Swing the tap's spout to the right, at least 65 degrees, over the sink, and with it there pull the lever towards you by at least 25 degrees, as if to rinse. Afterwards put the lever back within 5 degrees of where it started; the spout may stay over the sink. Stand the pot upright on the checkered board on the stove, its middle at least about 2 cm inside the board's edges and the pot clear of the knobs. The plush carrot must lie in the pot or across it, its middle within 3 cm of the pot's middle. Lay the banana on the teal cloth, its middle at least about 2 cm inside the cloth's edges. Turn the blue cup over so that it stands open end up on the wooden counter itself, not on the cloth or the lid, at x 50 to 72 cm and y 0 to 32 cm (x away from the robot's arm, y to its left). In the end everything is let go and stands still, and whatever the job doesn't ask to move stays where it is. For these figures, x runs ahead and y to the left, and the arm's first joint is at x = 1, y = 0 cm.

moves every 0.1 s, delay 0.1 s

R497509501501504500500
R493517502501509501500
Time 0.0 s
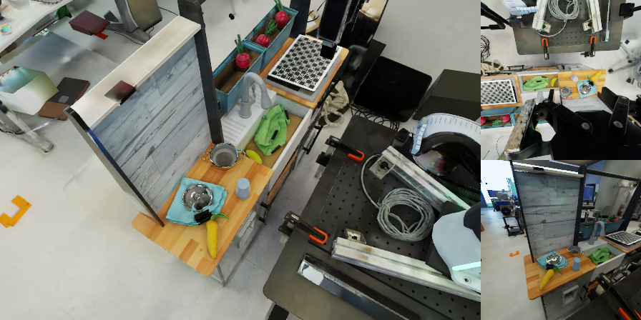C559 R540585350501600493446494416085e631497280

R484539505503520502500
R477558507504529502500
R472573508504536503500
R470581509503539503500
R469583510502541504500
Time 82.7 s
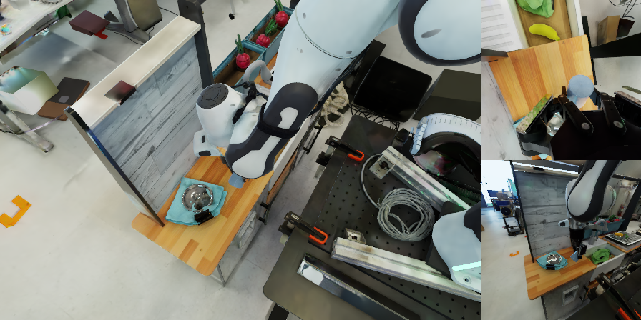C559 R499697349515599500573489432044e558542323

R501494498477497523490
R499496498478497523490
R498500497478498523490
R497504496478498523490
R497508495478498524490
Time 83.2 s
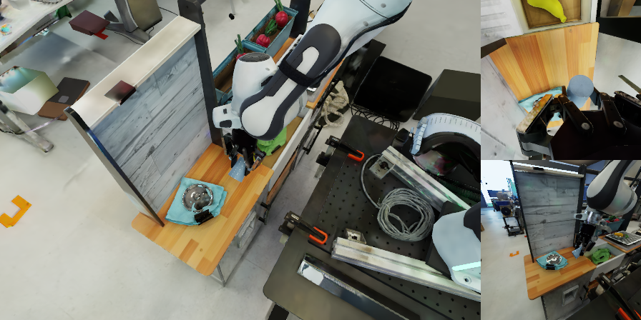C559 R499694352488594469579490439044e579546348

R498510494477498524490
R498515491478499522490
R498518489479499521490
R497524486483499517490
R496529482486499513490
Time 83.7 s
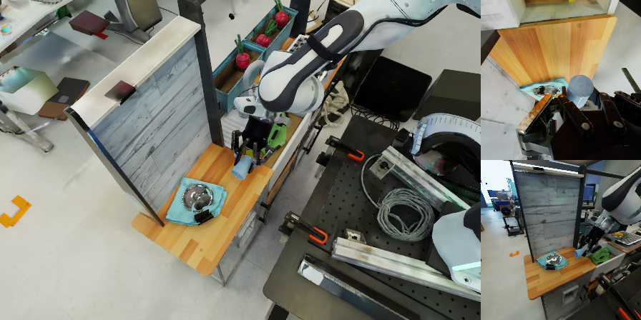C559 R501695353467579449582497443044e600560363

R494532481491499508490
R494532481494499505490
R494531483497499502490
R496530486
R498527489
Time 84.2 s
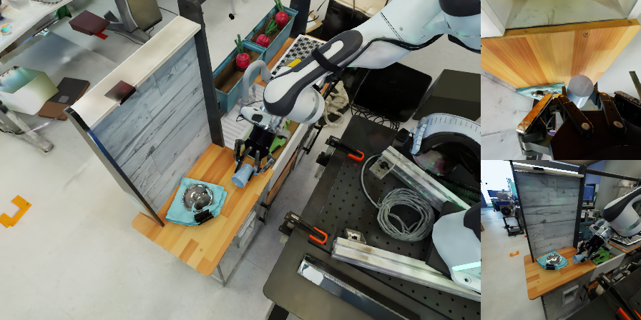C559 R500705351458568441582501442044e606576366

R499525490
R501522490
R502519490500497498490
R504514490500497498490
R504511489500497498490
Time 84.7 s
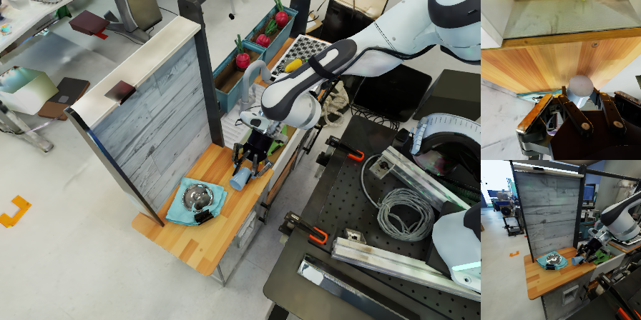C559 R499710351456567440581501442044e605581366

R505509489501497498490
R505508488501497498490
R505508488501497498524
R505508488501497498524
R505508488501497498524
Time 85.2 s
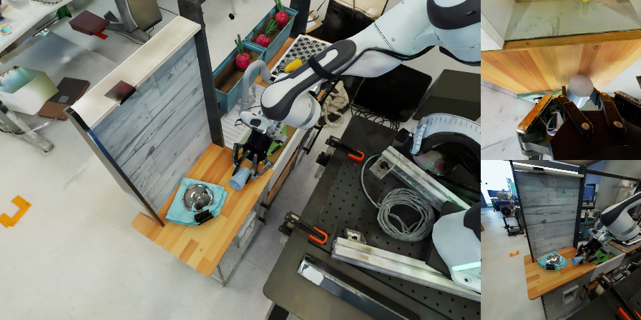C559 R498710351456567440581501442047e605582366

R505508488501497498517
R505507489501498498509
R504505492
R503502496
R502499501
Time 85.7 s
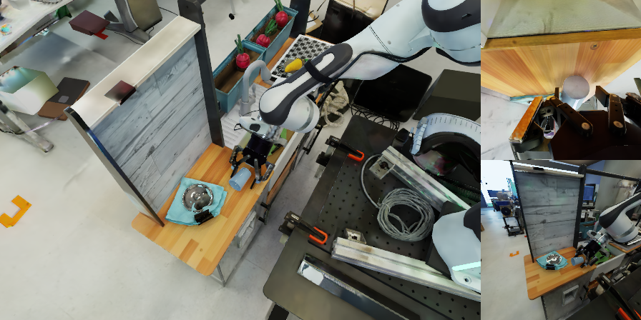C559 R499712348458567439583500444068e603582365

R502498503
R502497503
R502497501
R501498499
R501497499502500498500
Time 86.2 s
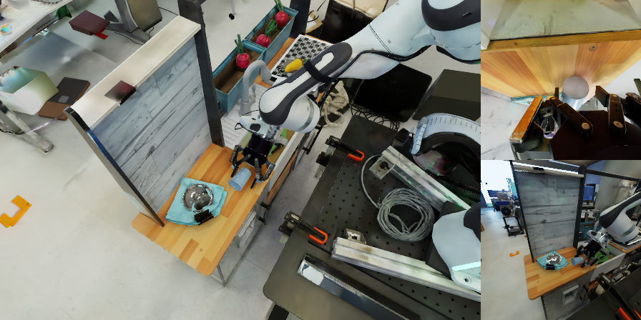C559 R499712349458568440583501444068e602581365

R501497499504500496500
R501493501510500492500
R500488502515500488500
R500483502519500485500
R500479502522499483500
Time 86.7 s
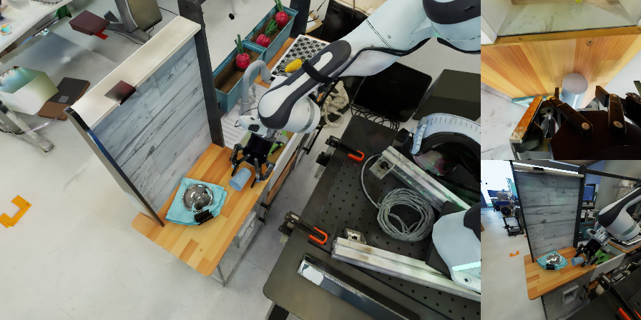C559 R499711349461575447582502443068e598574364

R501479503523499482500
R502480503524499482500
R502484503524500483500
R502488502523500483500
R502492501523500484500
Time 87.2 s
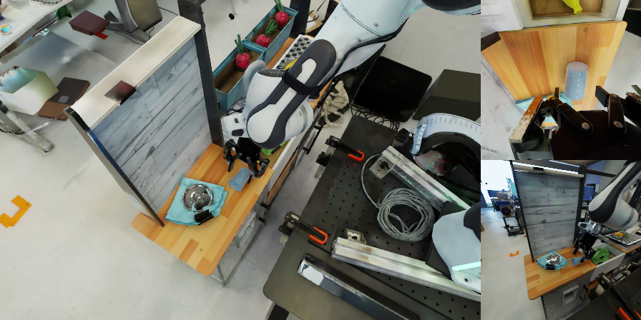C559 R498704351479593471583501444068e578554350

R502495500523501484500
R503498498522501484500
R504501496522501484500
R506504496522501484500
R509507496522500483500
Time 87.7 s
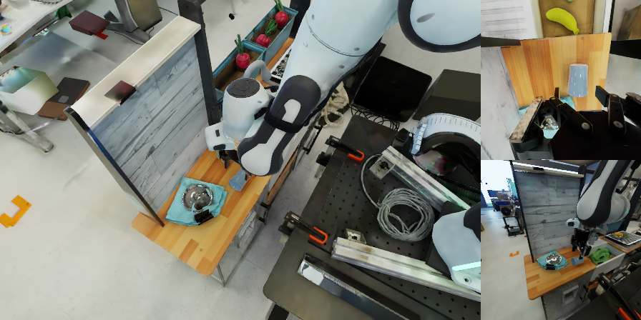C559 R496700352496600499583503444068e559543326

R513510497521500482500
R513512499522501482500
R512517502522501482500e472529438
R511523504523501482500
R511532505524500481500
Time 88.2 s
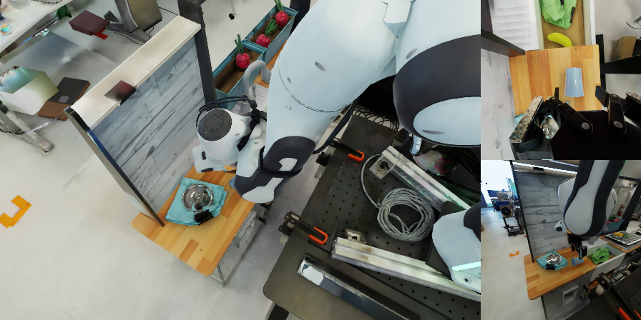C559 R498697351514596524582502443068e549543301

R510539506525500481500
R510543508525499481500
R510544511525499482500
R510542513521499485500
R510539514517499488500
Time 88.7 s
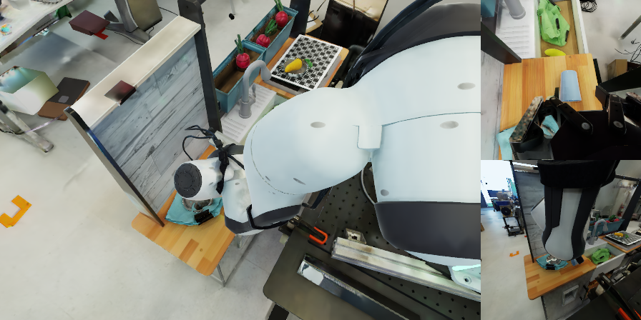C559 R500703349532583546582500443068e542555283

R509532514512499492500
R508525514508499494500
R508519512506499495500
R509516510505500495500
R510516508504500495500
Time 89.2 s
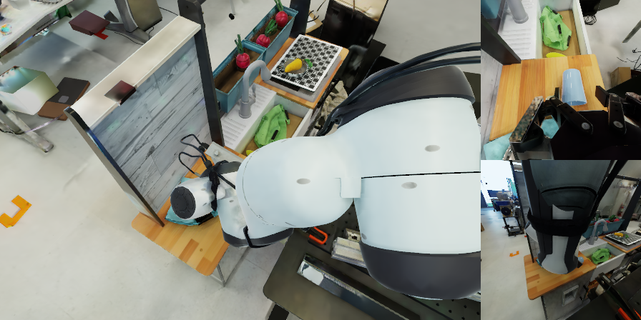C559 R500707350535577554583502444068e540565278

R511517507504500495500
R510518505503500496500
R507516503502500497500
R503511501
R500504500
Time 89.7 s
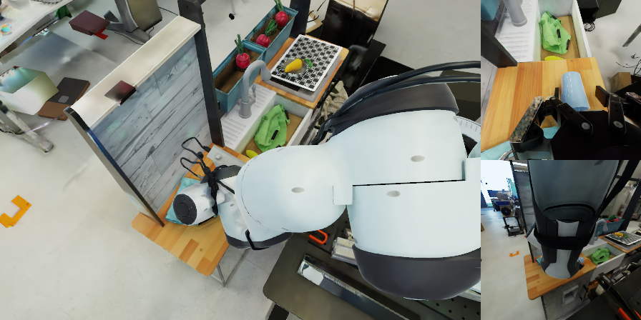C559 R502711352538573557583500444068e540569279

R498498499
R498495498
R500495498
R502496497
R503496497
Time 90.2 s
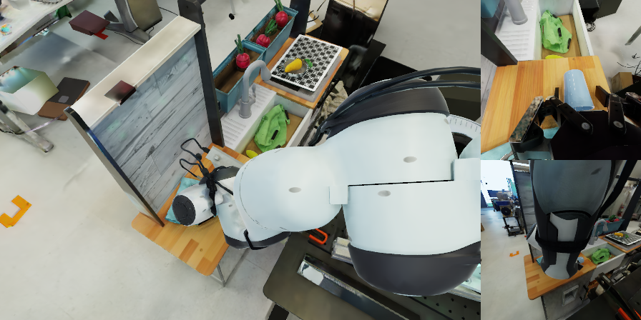C559 R501712353538572557583501444068e540571279

R503497497
R503497498
R503497498
R504498499
R503499499
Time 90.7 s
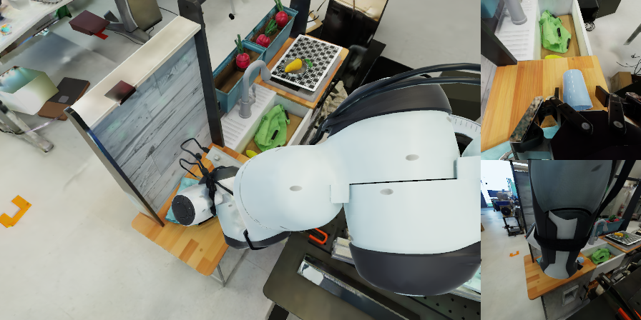C559 R502712352539573557583500444068e540570279

hold
hold
hold
R498501501
R498501501
R498501501499499501460
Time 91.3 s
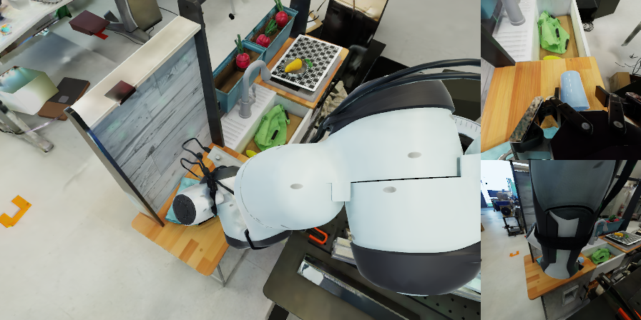C559 R503711352539573557582500443068e540569279

R498501501499499501460
R498501501500499501460
R499500501500500500460
R500500501500500500460
R500500501500500500460
